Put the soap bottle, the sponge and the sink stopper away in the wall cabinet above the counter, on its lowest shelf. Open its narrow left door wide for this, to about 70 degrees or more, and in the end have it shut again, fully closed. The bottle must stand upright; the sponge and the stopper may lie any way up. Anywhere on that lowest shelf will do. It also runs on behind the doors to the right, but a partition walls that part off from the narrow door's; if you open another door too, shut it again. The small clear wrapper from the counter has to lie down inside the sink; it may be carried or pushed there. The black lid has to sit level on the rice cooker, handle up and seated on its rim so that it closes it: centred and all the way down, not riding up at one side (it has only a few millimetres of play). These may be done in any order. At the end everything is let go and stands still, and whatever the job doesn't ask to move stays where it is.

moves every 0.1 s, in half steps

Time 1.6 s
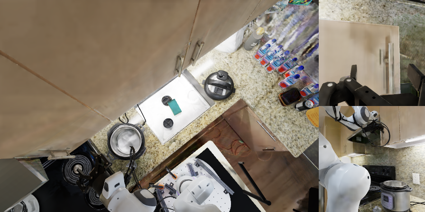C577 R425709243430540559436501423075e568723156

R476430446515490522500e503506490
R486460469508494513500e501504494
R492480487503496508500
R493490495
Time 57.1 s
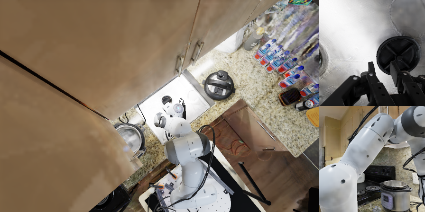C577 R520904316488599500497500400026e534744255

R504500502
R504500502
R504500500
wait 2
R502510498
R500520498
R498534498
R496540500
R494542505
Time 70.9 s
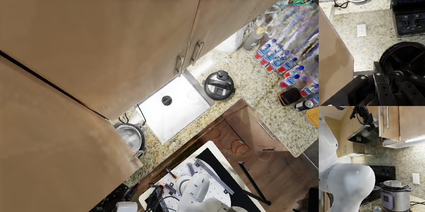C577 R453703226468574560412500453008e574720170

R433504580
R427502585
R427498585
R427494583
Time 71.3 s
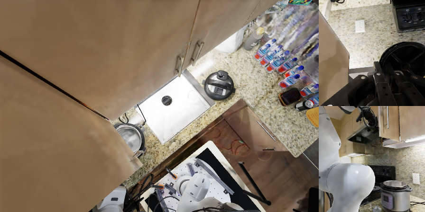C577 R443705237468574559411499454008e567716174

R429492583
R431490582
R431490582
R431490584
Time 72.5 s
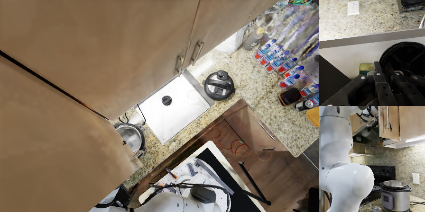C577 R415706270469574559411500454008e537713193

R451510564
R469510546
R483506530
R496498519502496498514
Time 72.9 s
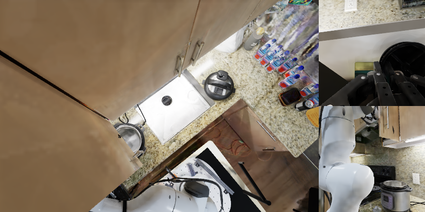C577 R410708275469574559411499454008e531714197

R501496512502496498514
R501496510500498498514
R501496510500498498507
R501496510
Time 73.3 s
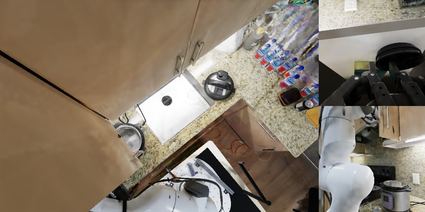C577 R410708276469574559411499454023e531714197

R503498510
R503500510
R503500506
hold
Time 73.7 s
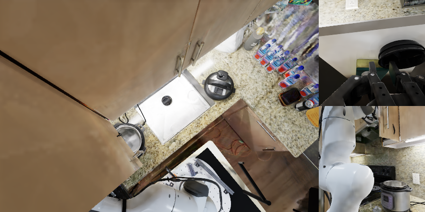C577 R410708277469574560411500454023e531714198

R500502496
R499502494
R514472468
R528442446
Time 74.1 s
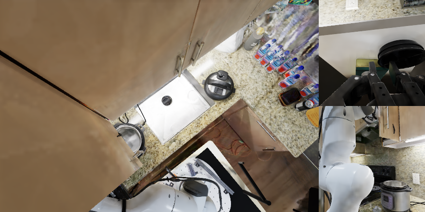C577 R411706276469574559411501453023e530714197

R542438427
R553448417
R552470428
R554504431504508502537
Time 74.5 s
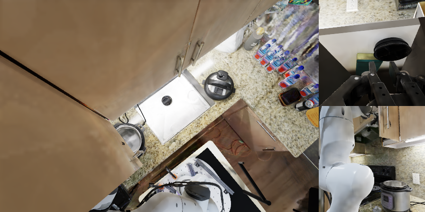C577 R415698267469574559412500453023e533714195

R559536433506514503537
R559556439509520505535
R562568447517528506527
R561574455523534509519
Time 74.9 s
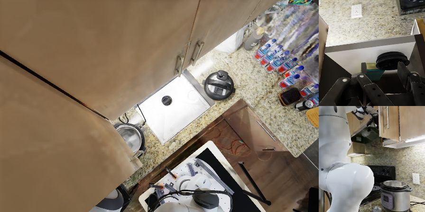C577 R421701258472573562409501458048e541713188

R551562470521528510512
R546560477521528510505
R545554485521528510500
R541550489521528510500
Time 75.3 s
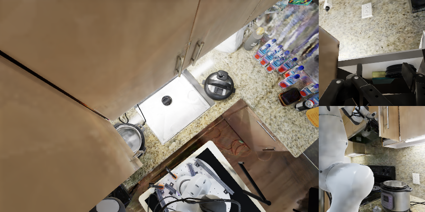C577 R426710252481567572404502473060e548713182

R532538494517520508500
R530532497515518506500
R528526499515516506500
R526524499515516506500
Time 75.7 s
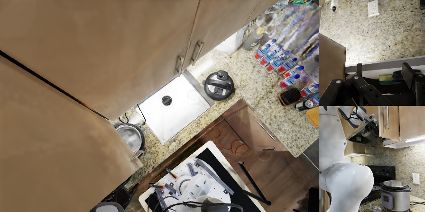C577 R429714250486563577402502481060e550713179

R526524497513516505500
R528524497513514505500
R528522497513514505500
R530522497513514505500
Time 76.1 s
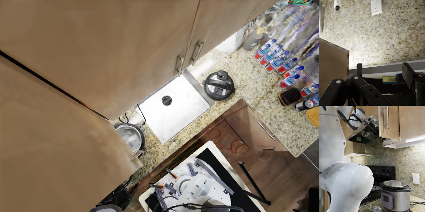C577 R429717249489560579401501485060e551714177

R528518499510514503500
R526514501508510503500
R523510503508508503500
R521506504508506503500
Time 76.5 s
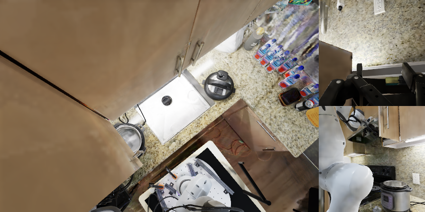C577 R430718249491559580401501488060e551714177

R519506504508506503500
R519506504506506503500
R516506502504504502500
R510504501
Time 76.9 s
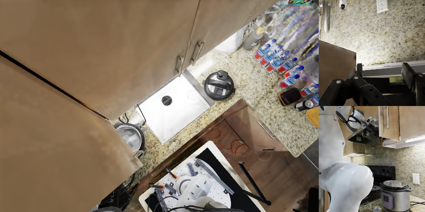C577 R433719249493557582400501491060e553714176

R504500502
hold
R496498502
R492500503
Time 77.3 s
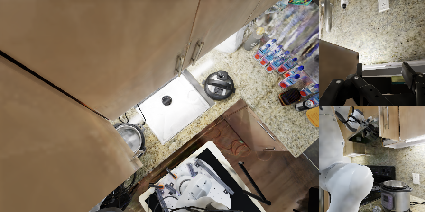C577 R434719249493556582400501491060e553714175

R492500501
R494500501
R494500501
R496500500
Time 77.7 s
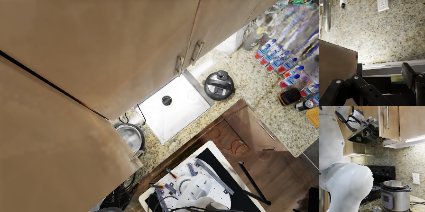C577 R433719249493556582400500491060e553714175

R496500500
hold
R497506506e497498506
R496518519496500496500e494496519
R494538537493500491500e486492536
R489566558488500483500e476490557
R482596573487500473500e460488575
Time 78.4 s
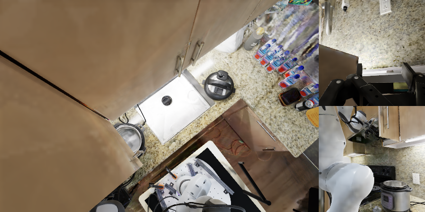C577 R433722253495558581400502492060e552714178

R477624581486500463500e441490585
R473650582487502455500e424496587
R472666576490502447500e405502581
R473672565495502440500e391510567
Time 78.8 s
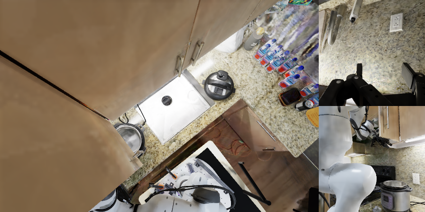C577 R430744267506564577402519492060e544712190

R478664553503502435500e381518548
R485646542510502432500e376524524
R492620533518502433500e379530502
R495588525525502435500e385534483
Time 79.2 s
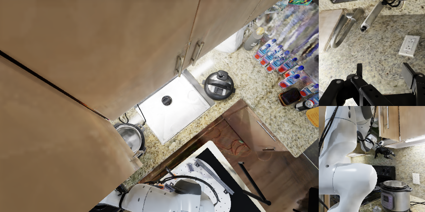C577 R427772277528555579415552494060e525716196

R498550516531502440500e395536462
R497514508536502446500e409536444
R496482500539502453500e424534438
R496462496536502462500e441530438
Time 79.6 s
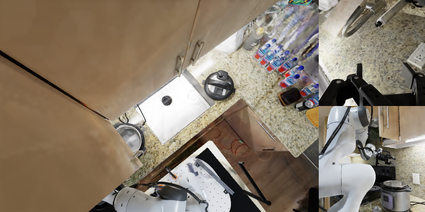C577 R426780279538533586430572503060e512720191

R495452493531502470500e456526447
R497454492524502479500e469520459
R497460492515504486500e481512474
R501466494509504491500
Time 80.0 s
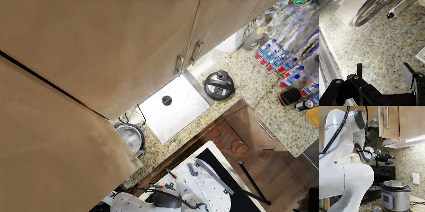C577 R426777279540521589437577510060e508723185

R502470496505504493500
R504472496505504493500
R503474494503504494500
R501480492504502496500
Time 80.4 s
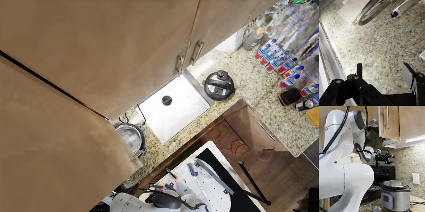C577 R426775279541519589438578512060e507723185

R499488492
R500496496
hold
hold
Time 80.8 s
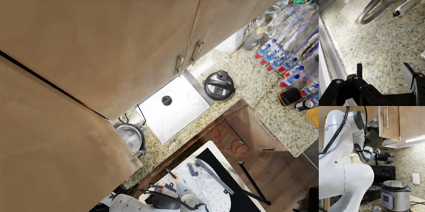C577 R426774278542518589439578513060e507723184

R501504508e496502500
R499512524503500508500e492504503
R496524551508502515500e483510506
R494542583513500527500e471518509
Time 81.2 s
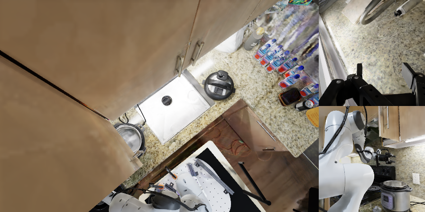C577 R426774281543517589438576516060e506724185

R493560618518500536500e459524515
R501574645521500544500e450532520
R513588662524502550500e442538525
R526596670524502554500e441544531
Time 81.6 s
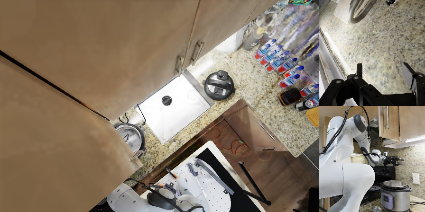C577 R427783302541515590424560524060e499729187

R540604675523500556500e440546537
R554608673521500558500e442550541
R568608667519500558500e447550544
R576606656515502557500e451552548
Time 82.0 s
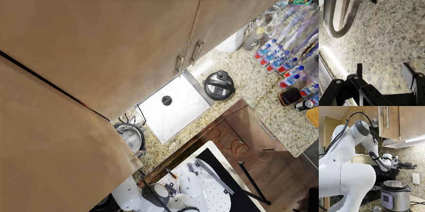C577 R434794326538515591413538530060e491735192

R583602641512502555500e455550549
R585596623508502551500e461548549
R582590603506502548500e469542546
R576580582503502542500e476536539
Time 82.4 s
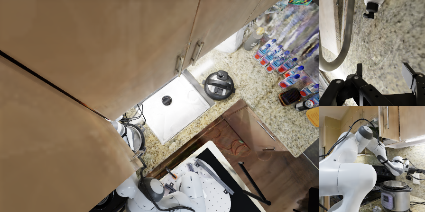C577 R449807349536518592407513534060e484743200

R561568559502502534500e484528532
R542552535499500526500e490518521
R522538516498500520500e497508512
R510528503498498514500
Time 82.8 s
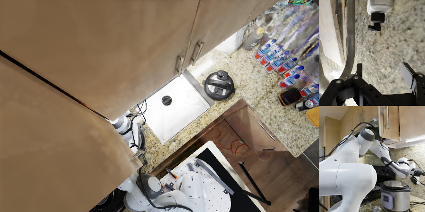C577 R455812355535519592406505535060e482747204

R504522498495498513500
R504522496495498511500
R506520495495500511500
R506520495495500511500
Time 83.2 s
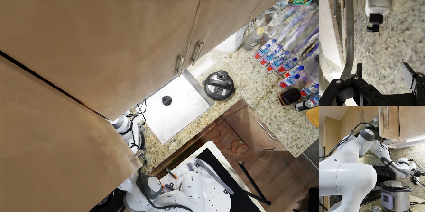C577 R455813355534520592406503534060e482747204

R508518497495500509500
R508516497497500506500
R508510497
R504504498
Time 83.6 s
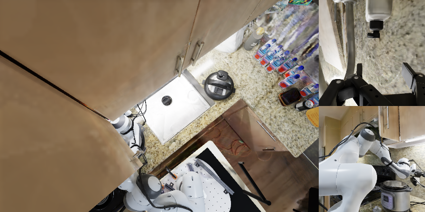C577 R456815355534522592406500534060e482747204

hold
hold
hold
hold
hold
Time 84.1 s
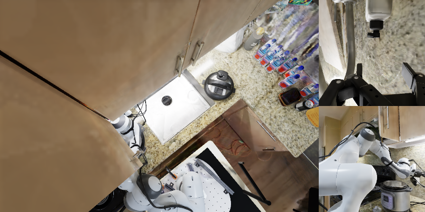C577 R456815355533522592406500534060e482746204

hold
hold
hold
hold
hold
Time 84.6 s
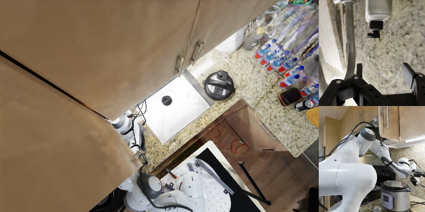C577 R456815355533522592406500534060e483746204

hold
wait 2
R507520511
R513540523
R516556532
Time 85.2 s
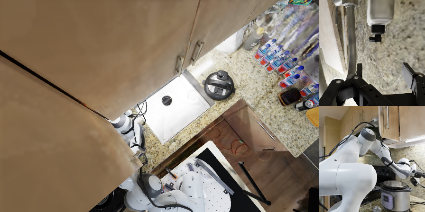C577 R457818355534524591406501535060e482747205

R515562539
R506548536
R496540537
R490532535506496499500
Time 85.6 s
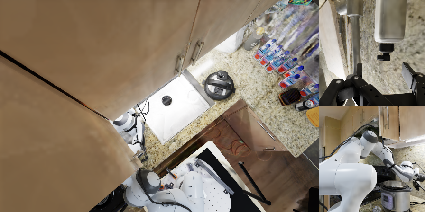C577 R461825358535525590407501536060e481750208

R488526532506496499500
R488522532506496499500
R490520531506498499500
R489520529506498499500
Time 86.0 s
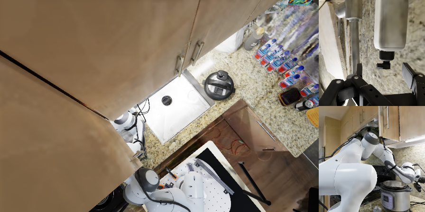C577 R461828360535525591406501535060e480753210

R489520529
R489522529
R489522529
R489518525
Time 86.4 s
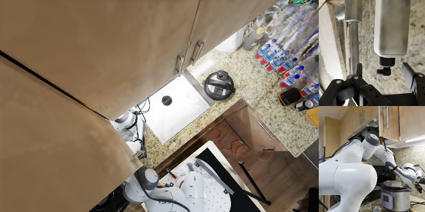C577 R462830362535524591407501536060e479755212

R488514521
R488510518
R486508516
R489508513
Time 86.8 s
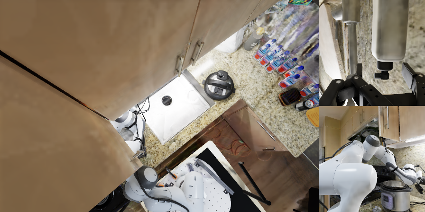C577 R461831364534524591406501535060e478757213

R493504511
R497502506
hold
R502496500
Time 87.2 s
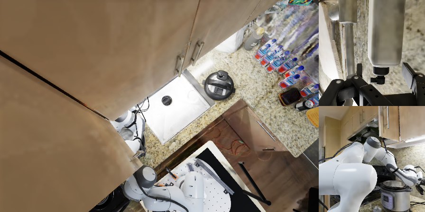C577 R460832365533522592406501534060e477759213

R504494498
R504496498
R504498496
R501500494
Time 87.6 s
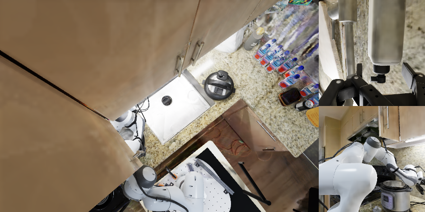C577 R460831365533522592406500534060e477759214

R501500494
R501500494
R501500494
R504500496
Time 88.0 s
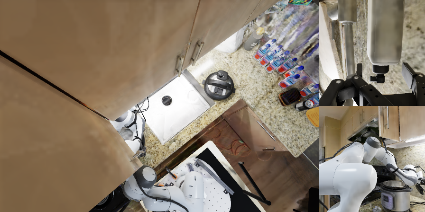C577 R460831365533522592406500534060e477759213

R504500496
R506500495
R506500495
R504500498
hold
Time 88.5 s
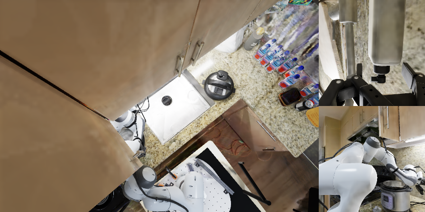C577 R460832365534522592406500534060e477759213

hold
hold
R502498498500500500460
R502498498500500500460
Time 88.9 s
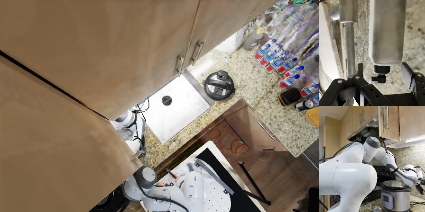C577 R460831365534522591406501534053e477759213

R500498498500500500460
R500498498500500500460
R500498500500500502460
R500500500500500500467
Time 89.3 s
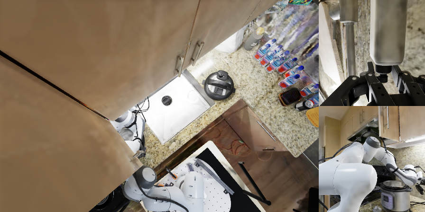C577 R460831365534522591406501534028e477759213

R500500500500500500472
R500500500500500500472
R500500500500500500472
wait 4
R506480501500504500490
R513460505500506500490
R514438500500512500490
R516420498500516500490
